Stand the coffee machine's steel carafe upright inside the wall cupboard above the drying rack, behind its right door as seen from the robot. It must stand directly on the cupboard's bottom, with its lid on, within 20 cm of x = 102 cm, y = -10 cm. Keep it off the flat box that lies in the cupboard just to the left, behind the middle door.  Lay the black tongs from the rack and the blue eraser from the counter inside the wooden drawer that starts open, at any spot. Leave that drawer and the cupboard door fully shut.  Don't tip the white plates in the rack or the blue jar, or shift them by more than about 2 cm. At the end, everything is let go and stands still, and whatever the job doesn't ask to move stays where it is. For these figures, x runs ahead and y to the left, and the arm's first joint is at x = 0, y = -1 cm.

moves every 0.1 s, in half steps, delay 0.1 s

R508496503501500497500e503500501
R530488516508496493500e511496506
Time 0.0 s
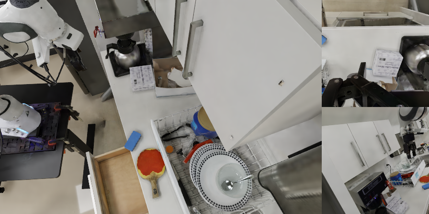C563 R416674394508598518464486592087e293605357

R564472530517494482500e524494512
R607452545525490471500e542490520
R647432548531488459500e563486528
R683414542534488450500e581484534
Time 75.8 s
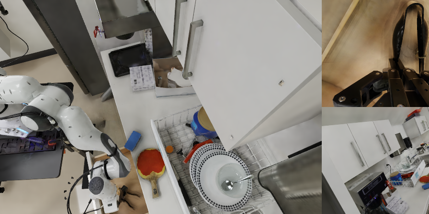C563 R446818266518598488556500583005e391677342

R497500503501500502517
R497500503501500502516
R500496500500500500507
R500500500
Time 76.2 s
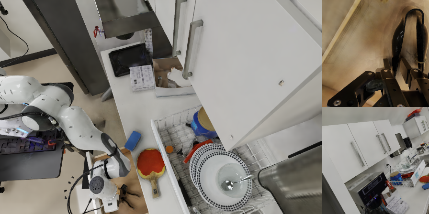C563 R446820267517598489555500583023e391677343

R500500500
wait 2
R500486500
R500472500
R500458500
R500444500
R503408501
R502376506
R502342521
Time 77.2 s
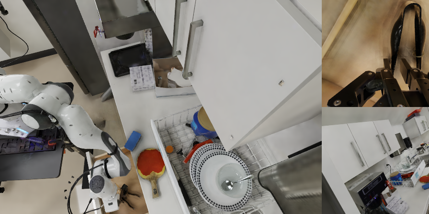C563 R447814266517598486554502584022e391673345

R502320538504502500500
R493358542507504501500
R489356552509506501500
R484354556509506501500
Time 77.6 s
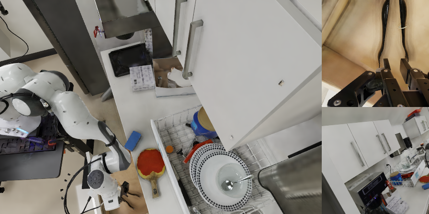C563 R451795269518597486553502585022e389660352

R487340564508502503500
R491328575507498501500
R487368564509500501500
R483398576510486503500
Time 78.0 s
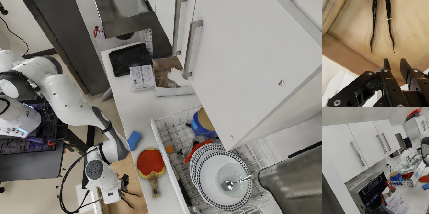C563 R455774275517597485551504586022e385648360

R479422582509472505500
R481444586506460509500
R484454588506452509500
R485464586505448507500
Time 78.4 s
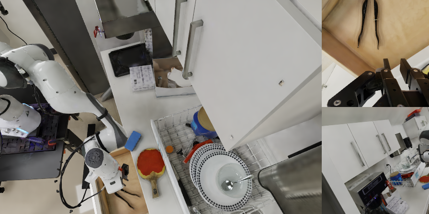C563 R455768286516598489534505594022e381640365

R485468581505448507500
R488470578507446506500
R490470577507446506500
R490468577507446506500
